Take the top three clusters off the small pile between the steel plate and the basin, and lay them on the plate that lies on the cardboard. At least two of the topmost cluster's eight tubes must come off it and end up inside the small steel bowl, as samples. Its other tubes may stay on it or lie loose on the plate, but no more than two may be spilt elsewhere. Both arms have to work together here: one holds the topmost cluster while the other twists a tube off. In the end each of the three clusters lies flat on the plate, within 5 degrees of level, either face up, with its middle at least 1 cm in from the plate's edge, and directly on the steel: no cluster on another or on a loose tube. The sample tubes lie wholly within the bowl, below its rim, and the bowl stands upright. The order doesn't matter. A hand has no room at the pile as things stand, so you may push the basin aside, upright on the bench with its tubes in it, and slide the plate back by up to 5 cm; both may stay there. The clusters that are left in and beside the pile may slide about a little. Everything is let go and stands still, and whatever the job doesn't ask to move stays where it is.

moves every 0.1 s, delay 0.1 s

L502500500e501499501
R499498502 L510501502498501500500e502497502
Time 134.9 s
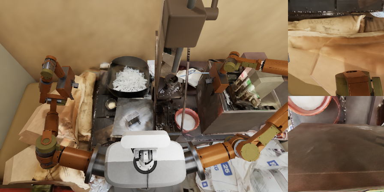C559 R608717392497600503499497600084e677623343 L396719384501600501504501400084e357719374

R499498502 L519502503497503499500e504494504
R499499502 L528503505496504499500e506492506
L535505506495505499500e508489507
L542507506494506498500e510486508
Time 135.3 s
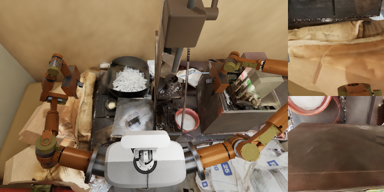C559 R608717392497600503499497600084e677623343 L407720386502600496497496400084e360715376

L548510507493506498500e512484509
L552513508494505498500e514481510
L555517510494504498500e515479511
L555521513494503498500e517477511
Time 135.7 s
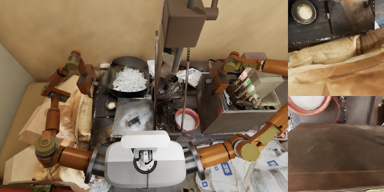C559 R608717392497600503499497600084e677623343 L429726390505599486488487402084e365708380

L553524516496502498500e518476510
L551528520497500499500e520475510
L548532525499498499500e521475509
L543536532501498499500e521474508
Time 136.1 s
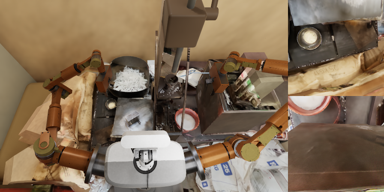C559 R608717392497600503499497600084e677623343 L451738399508598481486482403084e373697384

L536537539504497499500e521474507
L527537545507496499500e520475505
L519536553509495500500e521475505
L511531558511496501500e521477504
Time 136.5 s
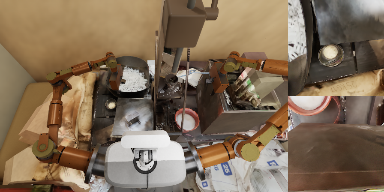C559 R608717392497600503499497600084e677623343 L463754418510599490490491401084e381687387

L504527564513496501500e521477503
L496521567514496501500e518478502
L490514568515497501500e517480501
L486507566516498502500e515482500
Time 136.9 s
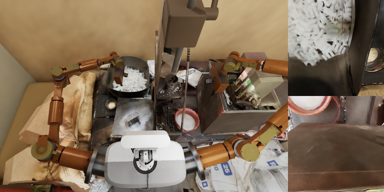C559 R608717392497600503499497600084e677623343 L462763445508599511494511401084e389678388

L483501561515499503500e514485500
L483495556514500503500e513487500
L484492547512500502500e510489499
L486492538510500502500e508491499
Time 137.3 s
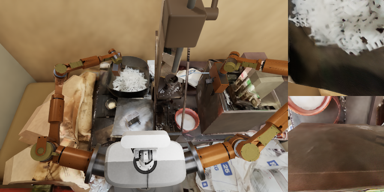C559 R608717392497600503499497600084e677623343 L455762468504595530493531405084e394672388

L489493528507500502500e506494500
L493495517504499501500e503497500
L497498507e500499500
L499500502
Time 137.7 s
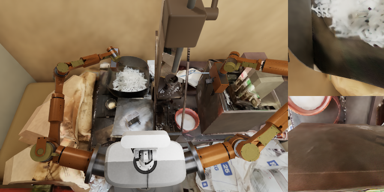C559 R608717392497600503499497600084e677623343 L452760476502593537492537407084e396670388

L499501502
L499501502
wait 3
L500510500500500500494
L500520500500500500494
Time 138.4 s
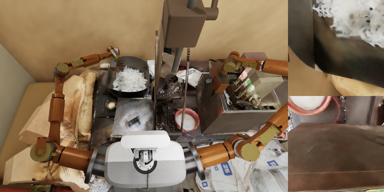C559 R608717392497600503499497600084e677623343 L452762476503593537493537407079e397673388

L499536500500500500486
L500546500500500500487
L491545502500500500487
L484539506500500500490
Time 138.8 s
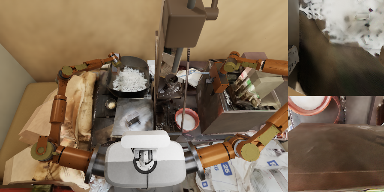C559 R608717392497600503499497600084e677623343 L452777476503593537493537407061e397679389

L475521510
L470507512
L471501512
L474501510
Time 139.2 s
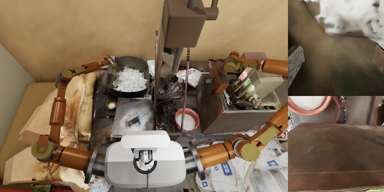C559 R608717392497600503499497600084e677623343 L439782482502593538492538408058e394685389

L475501510
L476501510
L474500511
L473500511
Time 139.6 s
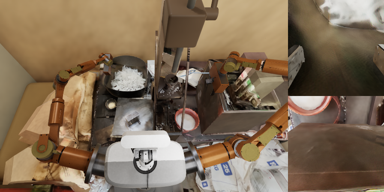C559 R608717392497600503499497600084e677623343 L431782486504593537493538408058e390687389

L473501511
L474501510
L476501509
L479501508
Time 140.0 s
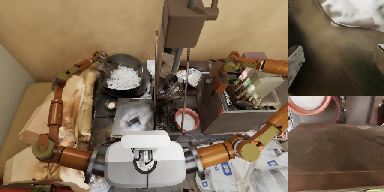C559 R608717392497600503499497600084e677623343 L421782490504593537493538408058e387690388

L488501505
L496501501
hold
hold
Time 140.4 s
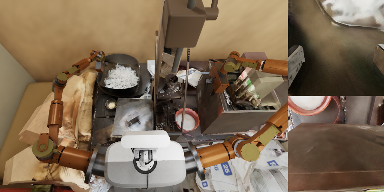C559 R608717392497600503499497600084e677623343 L418782491504593538493538408058e386691388

hold
L506495497
L515489494
L521477489
L525466484
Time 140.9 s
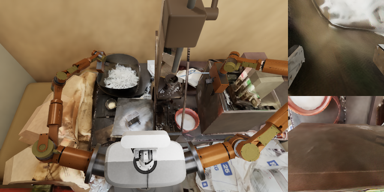C559 R608717392497600503499497600084e677623343 L424776487503593537493537407058e385683388

L524454479
L523449474
L531460469498502498500
L538470466495502496500
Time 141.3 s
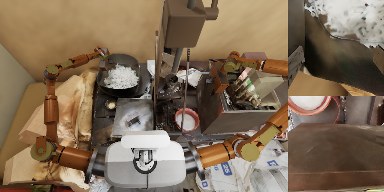C559 R608717392497600503499497600084e677623343 L433760477504593536493537407058e382671387

L545487463493501494500
L550500462491501493500
L551505462491502494500
L551506461491502494500
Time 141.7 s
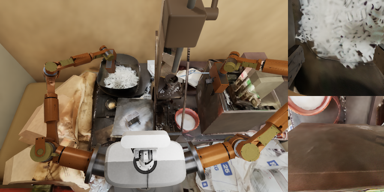C559 R608717392497600503499497600084e677623343 L453758462513596525494526404058e386667387

L551506461491502493500
L549507463491502493500
L550507462491502493500
L551507461491501493500
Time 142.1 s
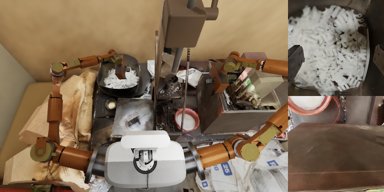C559 R608717392497600503499497600084e677623343 L475760446524596512493514401058e394670388

L550510463491501494500
L551515464491502494500
L546528472493502495500
L541539479496501497500
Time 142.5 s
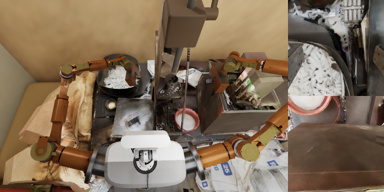C559 R608717392497600503499497600084e677623343 L497767433533594499492502400058e404677389

L534547486
L528549493
L518537496
L512524496
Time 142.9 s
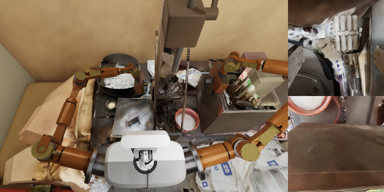C559 R608717392497600503499497600084e677623343 L508786429534594497492500400058e415688388

L506512498
L502503499
hold
hold
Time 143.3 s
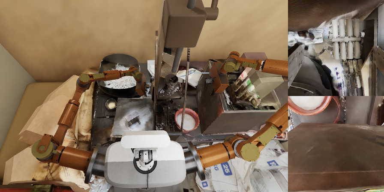C559 R608717392497600503499497600084e677623343 L509788429534594497492500400058e420693387

L502511500500499501500
L504521501500498503500
L505525499500498504500
L506525497500499503500
L503517492
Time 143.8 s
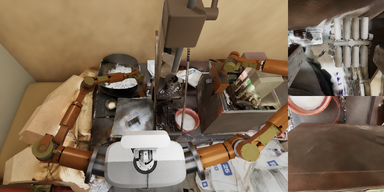C559 R608717392497600503499497600084e677623343 L512797429530595498495500400058e424696386

L501508489
L499502489
L499500489
L499500489
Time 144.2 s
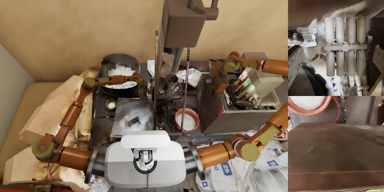C559 R608717392497600503499497600084e677623343 L512799427530595501495503400057e424697386

L498500487
L498500486
L499500486
L499500491
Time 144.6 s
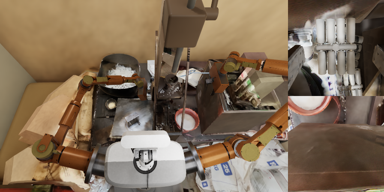C559 R608717392497600503499497600084e677623343 L512798423531595502495503400056e422694386

L499501495
L499500501
L500499506
L500499507
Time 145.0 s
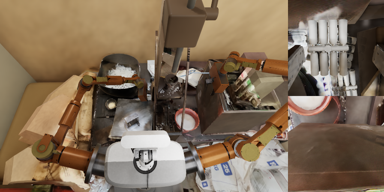C559 R608717392497600503499497600084e677623343 L512798422530595500495501400056e422694386

L500499509
L501502510
L501505511
L501503505
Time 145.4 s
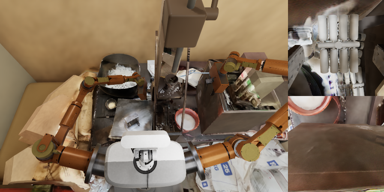C559 R608717392497600503499497600084e677623343 L511799426529596499494501400057e424696386

hold
hold
hold
L503506498
L504512497500498500500
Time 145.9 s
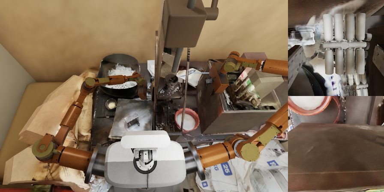C559 R608717392497600503499497600084e677623343 L512800426529596499494501400057e425698385

L503513497
L501512499
L500507500
L500502499
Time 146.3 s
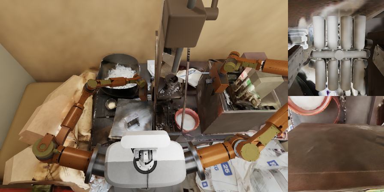C559 R608717392497600503499497600084e677623343 L512805425529596498496500400057e427701384

hold
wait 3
L500500500500500500495
L500500500500500500495
L500500501500500500493
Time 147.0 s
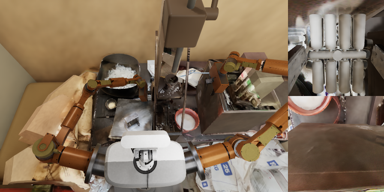C559 R608717392497600503499497600084e677623343 L513805425529596499496500400053e427701384

L500500500500500500493
L500500500500500500493
L500500500500500500493
L500500500500500500493
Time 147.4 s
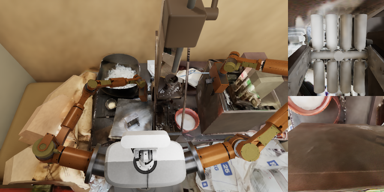C559 R608717392497600503499497600084e677623343 L513805425529596499496500400044e427701384

L500500500500500500495
L500500500500500500495
L500500500500500500506
hold
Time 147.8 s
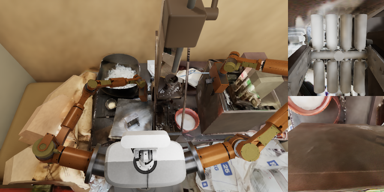C559 R608717392497600503499497600084e677623343 L513805425529596499496500400044e427701384

hold
hold
R497492493 L499490501
R495484486499501499500 L498480501
R491470475497502499492 L497467501
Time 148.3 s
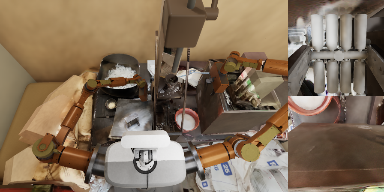C559 R608714389498600502500498600084e676621341 L512802425529596499496500400044e425697385

R487459467497502499492e490475478 L495459501
R483456459497501499491e486469474 L490454496500500497500
R481456455497501499493 L485454489500500495500
R477462452496500499489 L478454480500501492500
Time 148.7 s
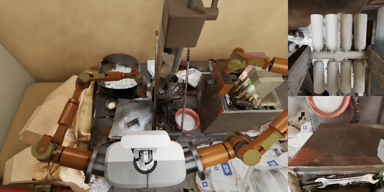C559 R602696372499600496503504600071e673612333 L508784422532595498496499400044e413685388

R474468451495499499490 L473454471500501490500
R468477451495498500486e476472481 L473453471499500488500
R463484452495498501488e470469480 L474454469498501488500
R454495460496496503483 L478454467497502486500
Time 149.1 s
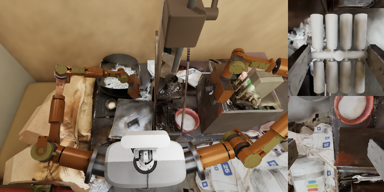C559 R588685351499599489500511599053e664603328 L498764408548588496494498400044e387674387

R446505467496494504486 L481454463496504484500
R443517480497492505486e451477509 L485456459494505483500
R441525491499490506489e445478511 L488456457493506482500
R445529501501489507500 L491458457492506481500
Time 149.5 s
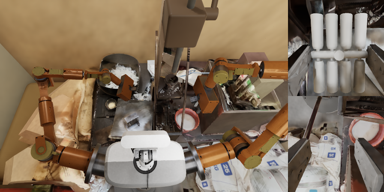C559 R564691341493599485488515598031e646595331 L492744390568572486485495401044e364676381

R445532507503487508500 L493458454490507480500
R445532512506484509500e448494520 L493459454490508480500
R446531515507482510500e448495515 L494460455491508481500
R443526517510480511500 L494462456491507482500
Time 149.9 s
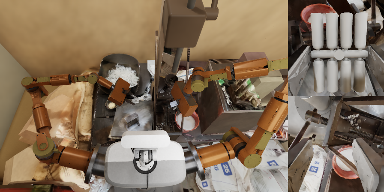C559 R537706346480597490460501592030e624592340 L491723368584543467469489406044e348691374

R441521519513477513500 L495464458491506483500
R441509519516474514500 L496474470493505487500
R442499518518473514500 L497483480496503491500
R448487516520475513500e476496493 L499493491498501496500
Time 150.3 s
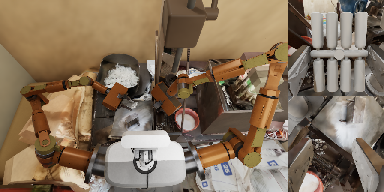C559 R515708353463593501434473571030e611593344 L489714357588526459461488409044e344700370

R452478515521476512500e481493487 L499499497
R467481510515483508500
R477486506510489505500
R489493503505494503500
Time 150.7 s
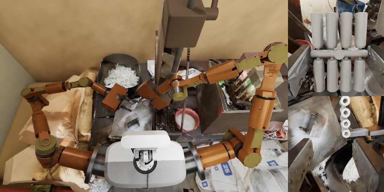C559 R499701358449586509424450542030e606592342 L489713356588524459461487409044e343702369

R497498501
Re498498496
Re497498495
hold
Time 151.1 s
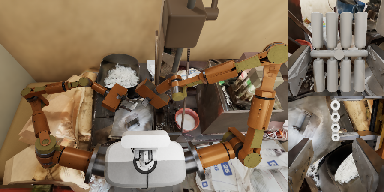C559 R498700358448585509424449540030e605591341 L489713356588524459461487409044e343702369

hold
hold
hold
R496506501
R491512502
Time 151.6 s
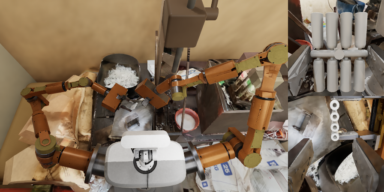C559 R497701358448585510424449540030e603591341 L489713356588524459461487409044e343702369

R490514501500501499500
R490514501
R492511501500500500493
R494510502500500500493
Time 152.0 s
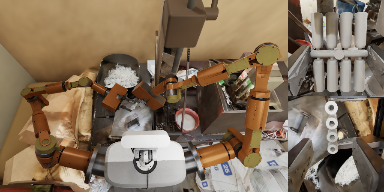C559 R493706358448585510424449541026e596592341 L489713356588524459461487409044e343702369

R497506501
R499502500
hold
hold
